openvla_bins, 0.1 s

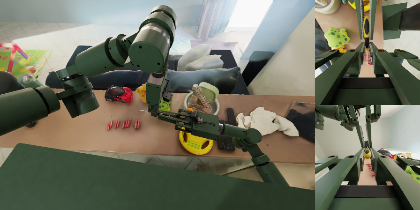R 22 43 554, -97 -21 14, 25 -71 66, 14. L -10 28 548, -6 53 84, -26 81 -53, 11. Base. Head 8 57. Camera 698, 0 -54 -84

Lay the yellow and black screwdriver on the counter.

128 128 128 128 128 128 0 128 128 128 128 128 128 103 128 128 128 128 128
